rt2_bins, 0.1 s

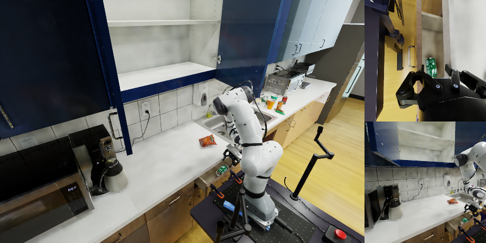R 323 -221 -14, 26 37 -89, 96 0 28, 70. Camera -247 695 994, 67 -54 -52, -63 -78 0

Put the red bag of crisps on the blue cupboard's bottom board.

0 128 128 128 128 128 128 50
